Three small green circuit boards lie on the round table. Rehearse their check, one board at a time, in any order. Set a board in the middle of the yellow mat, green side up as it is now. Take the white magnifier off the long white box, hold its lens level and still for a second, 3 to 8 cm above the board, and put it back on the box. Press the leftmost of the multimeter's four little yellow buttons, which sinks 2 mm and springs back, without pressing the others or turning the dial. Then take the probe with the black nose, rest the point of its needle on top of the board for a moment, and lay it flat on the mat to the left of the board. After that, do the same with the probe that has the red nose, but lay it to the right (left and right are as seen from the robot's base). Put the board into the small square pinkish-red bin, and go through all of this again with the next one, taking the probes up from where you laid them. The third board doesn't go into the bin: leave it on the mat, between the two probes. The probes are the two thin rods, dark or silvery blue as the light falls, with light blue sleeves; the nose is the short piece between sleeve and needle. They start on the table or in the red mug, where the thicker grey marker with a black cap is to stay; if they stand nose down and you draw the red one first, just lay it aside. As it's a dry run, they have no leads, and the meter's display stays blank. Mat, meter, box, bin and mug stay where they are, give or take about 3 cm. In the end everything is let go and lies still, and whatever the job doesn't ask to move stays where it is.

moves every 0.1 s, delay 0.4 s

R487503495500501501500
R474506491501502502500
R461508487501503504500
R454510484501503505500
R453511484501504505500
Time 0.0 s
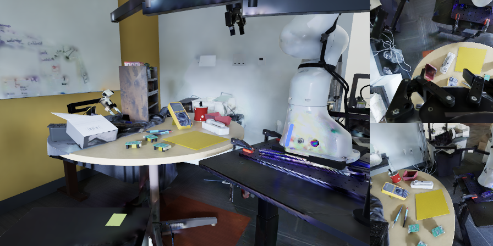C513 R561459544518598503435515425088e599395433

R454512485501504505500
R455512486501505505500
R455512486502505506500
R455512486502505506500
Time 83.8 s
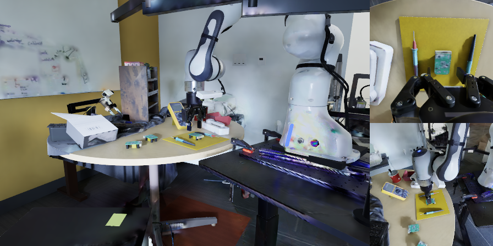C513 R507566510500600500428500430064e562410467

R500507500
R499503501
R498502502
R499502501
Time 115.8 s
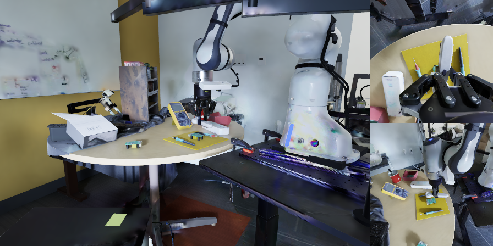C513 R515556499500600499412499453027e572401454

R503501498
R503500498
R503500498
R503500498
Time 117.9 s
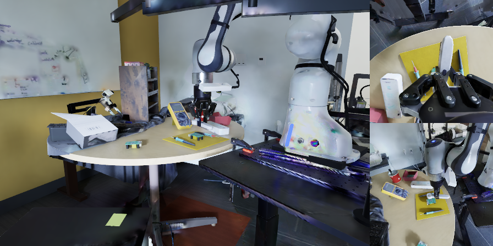C513 R515557496500600500412500453027e571401454

hold
hold
hold
hold
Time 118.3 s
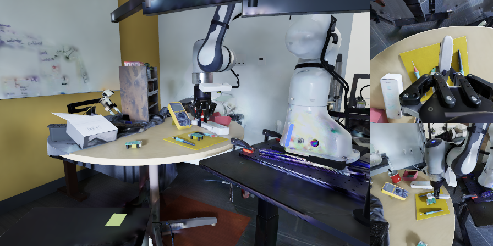C513 R515557496500600500412500453027e571401454

R506499512
R511497525
R516496536
R517496544
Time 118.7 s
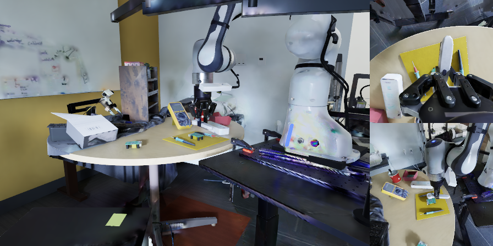C513 R515557496500600500412500453027e571401454

R517496546
R515497545
R514499544
R512502544499497500490
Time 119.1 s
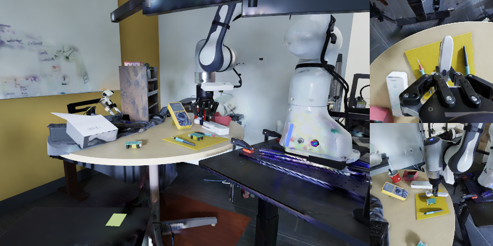C513 R519556502500600500411500455027e573401455

R512505544498498500490
R511507545498498500490
R511509545498498500490
R511510545498498500490
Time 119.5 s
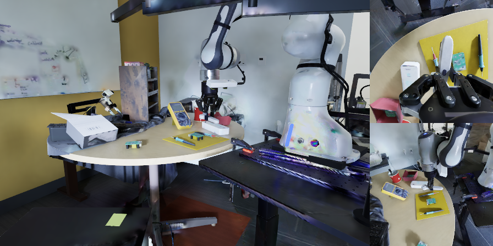C513 R525554515500600502411500455027e575402458

R510512545497498500490
R510513545497498500490
R508517543497498501490
R506520538498498501490
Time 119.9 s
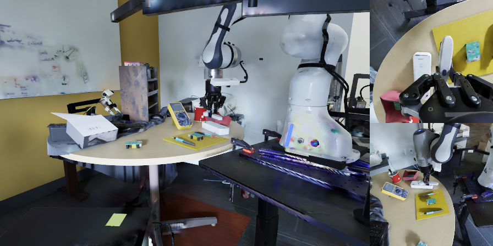C513 R531553528500600502410501455027e576403462

R504521532498497501490
R500524522498497501490
R496525515498498501490
R494524510498498501490
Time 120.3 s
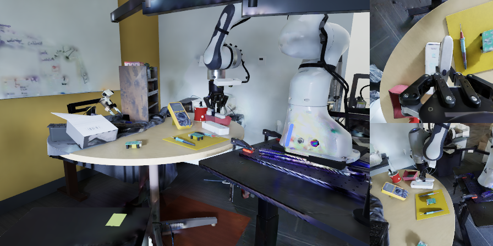C513 R536554540501600502410501456027e576406468

R493523509
R493519509
R493518508500498502490
R493518508500498502490
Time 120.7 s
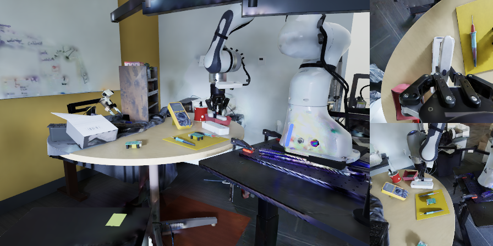C513 R538558545501600501411502455027e574409473

R494517507500498502490
R494517507500498502490
R494516507500498503490
R494514507501498503490
